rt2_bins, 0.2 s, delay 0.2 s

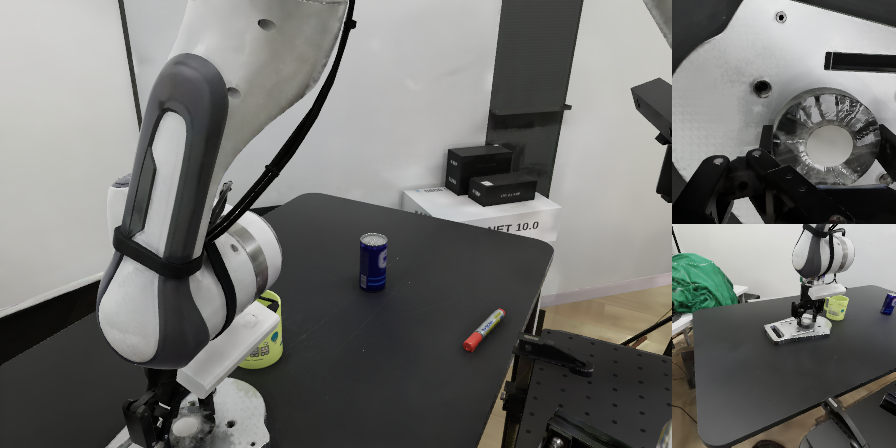R 536 22 30, 0 0 -100, 1 100 0, 72. Camera 155 371 540, 40 -82 -42, -90 -44 0

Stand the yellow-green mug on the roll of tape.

0 128 128 128 128 128 129 1
